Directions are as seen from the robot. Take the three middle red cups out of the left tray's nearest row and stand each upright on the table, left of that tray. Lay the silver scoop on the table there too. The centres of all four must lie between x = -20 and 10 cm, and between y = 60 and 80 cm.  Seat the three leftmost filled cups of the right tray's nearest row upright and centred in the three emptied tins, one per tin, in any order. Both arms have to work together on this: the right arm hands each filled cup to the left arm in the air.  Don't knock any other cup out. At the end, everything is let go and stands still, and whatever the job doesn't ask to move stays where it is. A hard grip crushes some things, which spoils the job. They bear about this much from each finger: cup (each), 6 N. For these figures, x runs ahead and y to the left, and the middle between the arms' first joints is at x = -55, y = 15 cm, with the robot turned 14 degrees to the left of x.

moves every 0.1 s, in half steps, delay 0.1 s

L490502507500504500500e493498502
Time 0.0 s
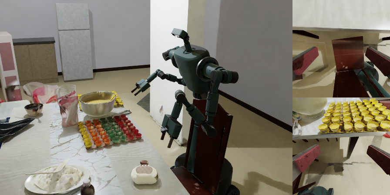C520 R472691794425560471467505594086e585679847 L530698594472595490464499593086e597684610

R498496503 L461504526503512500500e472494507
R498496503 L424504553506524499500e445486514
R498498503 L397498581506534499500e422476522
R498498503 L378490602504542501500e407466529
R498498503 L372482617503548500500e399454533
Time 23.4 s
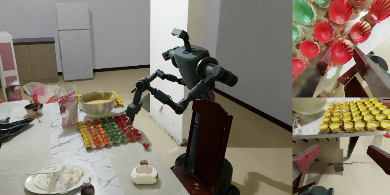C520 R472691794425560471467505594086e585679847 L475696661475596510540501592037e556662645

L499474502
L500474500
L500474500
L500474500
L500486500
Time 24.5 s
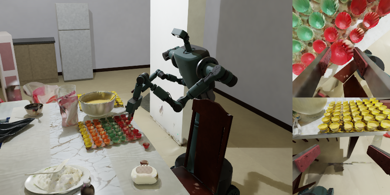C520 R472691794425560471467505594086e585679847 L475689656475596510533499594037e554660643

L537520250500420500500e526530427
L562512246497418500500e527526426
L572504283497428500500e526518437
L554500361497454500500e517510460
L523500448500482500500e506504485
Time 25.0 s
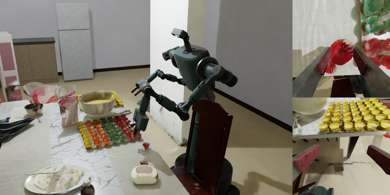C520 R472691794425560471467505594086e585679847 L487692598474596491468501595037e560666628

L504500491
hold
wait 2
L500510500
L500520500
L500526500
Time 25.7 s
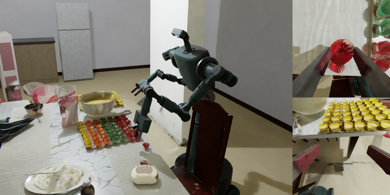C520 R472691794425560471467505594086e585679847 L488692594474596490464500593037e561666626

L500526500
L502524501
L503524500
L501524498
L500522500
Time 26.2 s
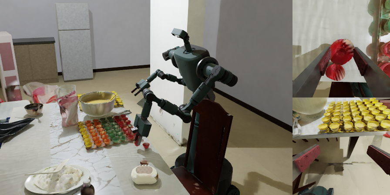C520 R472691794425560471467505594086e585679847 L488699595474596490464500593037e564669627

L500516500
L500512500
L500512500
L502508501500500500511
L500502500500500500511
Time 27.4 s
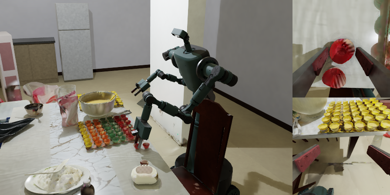C520 R472691794425560471467505594086e585679847 L489702595475596490464500593048e565670627

L499474502
L500474500
L500476500
L499486502
L498496499
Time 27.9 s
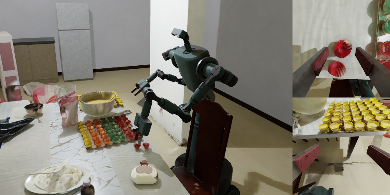C520 R472691794425560471467505594086e584679847 L489696594475596490463500593048e562668627

hold
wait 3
R500506493500500497500e495504496
R500520476496502492500e479514487
R498538452493506485500e459524475
R495550432494510481500e437534461
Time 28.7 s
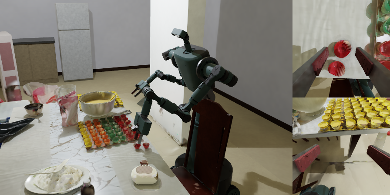C520 R472695790428563471469508595086e581681845 L489695594474596490463500593048e562667627

R495552419498512479500e419536451
R491548414501514478500e404534442
R489538417505518484500e397528437
R480518429509524491500e391518433
R475504442512528497500e389508431
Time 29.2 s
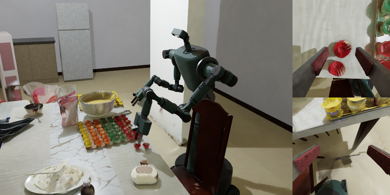C520 R470707770437575482486512598086e558689831 L489695594474596490463500593048e562667627

R467484454514530505500e389498431
R464468468513530512500e402488438
R464460481513530517500e416482446
R468456489510528520500e428480453
R478460493507520518500e449482468
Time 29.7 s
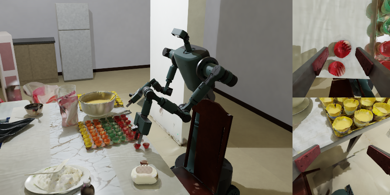C520 R462702761429570510514501599086e533688815 L489695594474596490463500593048e562667627

R487474498505512511500e470488480
R496492499e490496493
hold
hold
hold
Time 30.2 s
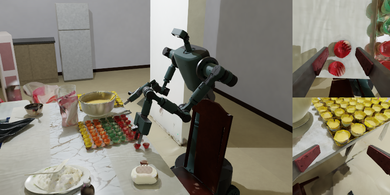C520 R460697760426565517522499598086e527685811 L489695594474596490463500593048e562667627

hold
L489500522500508500500e496498505
L459502579500524500500e487492521
L427504650503544500500e476482540
L418502707503560500500e468472554
L431496737502566501500e468468561
L451492739502564501500e470464562
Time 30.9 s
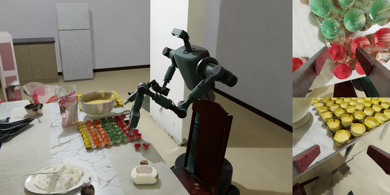C520 R460697760426565517522499598086e527685811 L474696630473596500499499600048e557663635

L474490719499558502500e472464559
L492492667496544502500e481470546
L500494602497526500500e488480531
L500496537500510500500e496492512
L501498506
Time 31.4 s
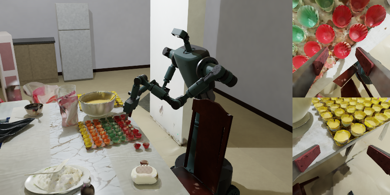C520 R460697760426565517522499598086e527685811 L469694673474596510539500592048e552656647

hold
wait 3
L500510500
L501518498
L501520498
L501520498
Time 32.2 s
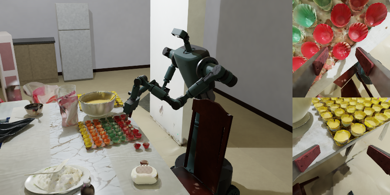C520 R460697760426565517522499598086e527685811 L469696674474596511539500592048e552657647

L501518498
L500518500
L500516500
L500516500
L501510498500500500487
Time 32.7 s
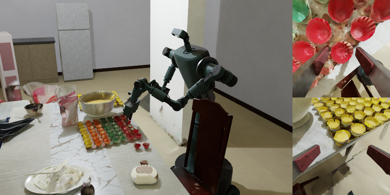C520 R460697760426565517522499598086e527685811 L469700673474596511539500592048e553659647

L501502498500500500487
L500500500500500500494
hold
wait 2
L500490500
L500478500
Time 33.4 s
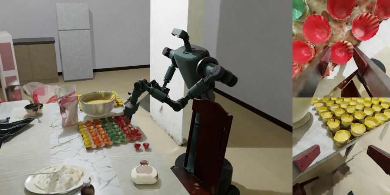C520 R460697760426565517522499598086e527685811 L470701673475596511539500592037e553659647

L500474500
L499474502
L498476499
L498474499e495488514
L500474500e495488516
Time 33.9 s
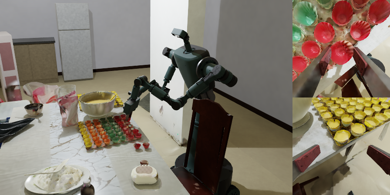C520 R460697760426565517522499598086e527685811 L470695673475596510539500592037e552657647

L500474503
L499474502
L498474499
L498484499
L500494500
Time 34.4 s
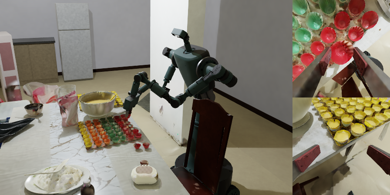C520 R460697760426565517522499598086e527685811 L469689673474596510539501592037e551654649

hold
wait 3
L496506465500490497500e499502487
L489518376500466497500e501510451
L492524271498438496500e507520409
L509516202498420496500e512516382
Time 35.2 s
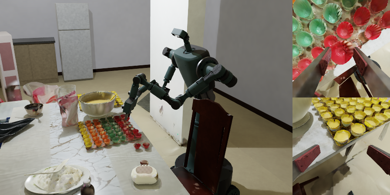C520 R460697760426565517522499598086e527685811 L468691655475597506522499598037e551655643

L532498189499418502500e518510380
L545482231496428505500e521504397
L539482328498452503500e514498433
L517492433499482502500e504498474
L501496488
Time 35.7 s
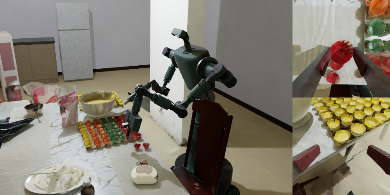C520 R460697760426565517522499598086e527685811 L476690593475596489464501593037e555657619

hold
hold
hold
hold
R494500501503500510462 L500510500
R490500503504500518462 L500518500
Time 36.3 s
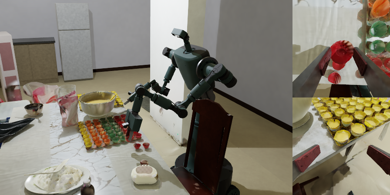C520 R459697760425564518522499598079e527685811 L476689592474596489464501593037e555657618

R484502505506500526476 L502520501
R481504506509500531493 L500522500
R481504506511500533500 L500522500
R482504504508502533500 L500520500
R484504505508502533500 L500520500
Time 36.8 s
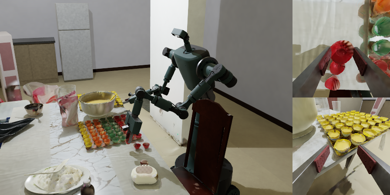C520 R455697761411540522523500597049e527686816 L475694593474596490464500593037e556659619

R484504505509500531500 L502522501
R485504504507500528500 L502522501
R485502504506500522500 L500522500
R485502504503500512500 L501520498
R482504504502500504500 L501518498
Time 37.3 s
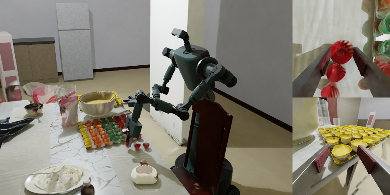C520 R451699762404517524524499597049e526685818 L475700593474596490464500593037e558661619

R480504503 L500516500
R481504506 L500512500
R490502503500500500487 L500506500500500500511
R497502500500500500487 L500502500500500500511
R500500500500500500494
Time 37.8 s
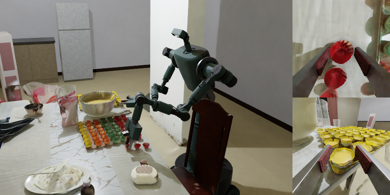C520 R447699763404515523524499597040e524685819 L475703593474596490464500593045e559662619

hold
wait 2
R500492500 L500490500
R500482500 L500478500
R501478498 L502476501
R502476497 L500474500e495490486
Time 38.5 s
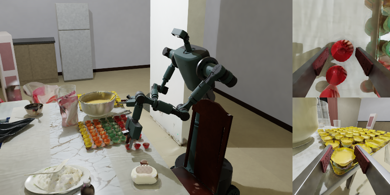C520 R447697763404515523524499597038e524685818 L476701593475596490464501593047e558662619

R504478495 L500474500e495490486
R508480493 L500476497
R509480491 L498474499
R508480489 L499474502
R508482489 L499476502
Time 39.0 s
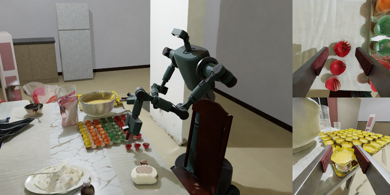C520 R448692762404515524524499597038e523684817 L476694592475596489464501593047e557659617

R508482489 L500474500
R505488494 L500484500
R501496498 L500496500
hold
hold
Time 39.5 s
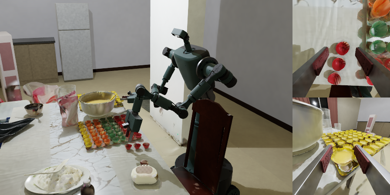C520 R450689760404515524524499597038e523684816 L476690592474596489464501593047e555657617

L495498514503508500500e497498500
L489494549503528500500e494496505
L486488594504550498500e492496511
L487486629505570496500e488492516
L496482648506582499500e487492521
L508478655506588499500e486492522
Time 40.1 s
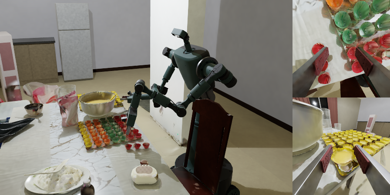C520 R450689760404515524524499597038e523684816 L473687615475597504507498600047e553656619

L520478649506586499500e486490522
L526480633504578501500e489492519
L527484602503562502500e491494516
L518492557503534500500e496496509
L506496522501512498500e498498503
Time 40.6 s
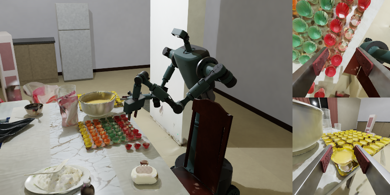C520 R450689760404515524524499597038e523684816 L479682648484596523569494572047e551654624

L502498504
hold
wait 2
R498500489500498500500e499500494
R496502458499490502500e500500483
R493504418498480503500e501498468
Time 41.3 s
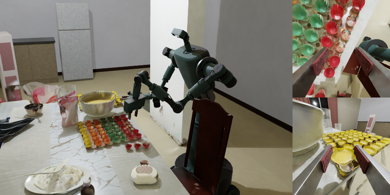C520 R449689758404515522522499597038e523684814 L479682650485596524571494570047e550653625

R495504382498472503500e503496452
R499504348498464503500e505494439
R508504323498458503500e508490431
R522502308499454502500e510486425
R536500301499450502500e511482424
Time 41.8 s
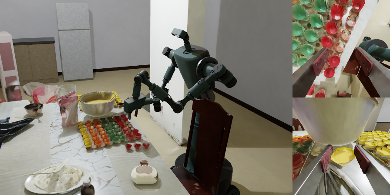C520 R450690720401513490490501600038e524682800 L479682650485596524571494570047e550653625

R551496297499448502500e514478423
R564498307501450498500e517476423
R573496323501452498500e517474429
R576498345503456500500e517472436
R573496370503462500500e516474445
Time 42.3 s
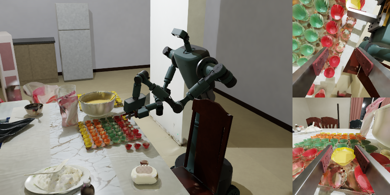C520 R465690669416513447447501585038e528677781 L479682650485596524571494570047e550653625

R567496395503468500500e514476453
R553498425503478500500e512482467
R531498458501488498500e507488480
R511498485e502496494
hold
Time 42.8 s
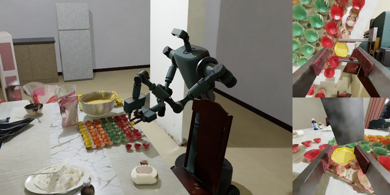C520 R479689648430514430429500571038e531672772 L479682650485596524571494570047e550654625

hold
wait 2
L500512500
L502522501
L503524502
L502524501
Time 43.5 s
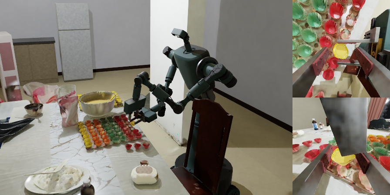C520 R479689648430514430429500571038e531672771 L479684650485596524571494570047e551655625

L502524501
L503524500
Re513504499 L501524498e511516513
Re514506501 L500524500e509516514
L500514503502500501488
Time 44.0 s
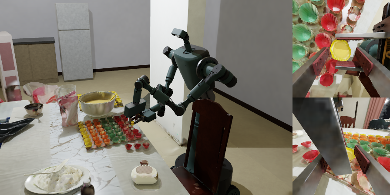C520 R478689648430514430430500571038e532672771 L480691650485596523571494570047e553658626

L500504500500500500488
L500500500500500500494
hold
hold
hold
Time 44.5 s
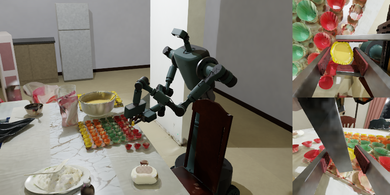C520 R479689648430514430429500571038e533672771 L479692650484596523571494570038e554659626

R500500500500500500510
R500500500500500500510
hold
hold
hold
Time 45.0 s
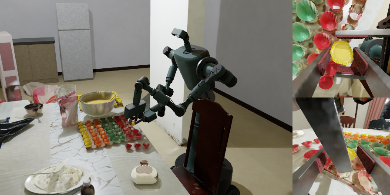C520 R478689648430514430429500571048e533672772 L479692650485596523571494570038e554659626

hold
R510500507
R515500513
R510500510
R509500511
R512498511
R512498511
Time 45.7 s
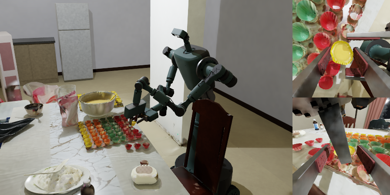C520 R482689650430514430429500571048e534675774 L479692650485596523571494570038e554659626

R511494513 L500496500
R514488515 L500488500
R514486515 L500486500e495496514
R514486515 L500486500e494496515
R514486515 L500486500
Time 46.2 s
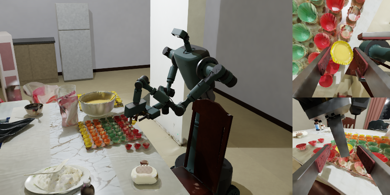C520 R485686654430514430429500571048e536677778 L480690650485596524571494570038e553659628

R515486513 L500484500
R507492508 L500490500
hold
hold
hold
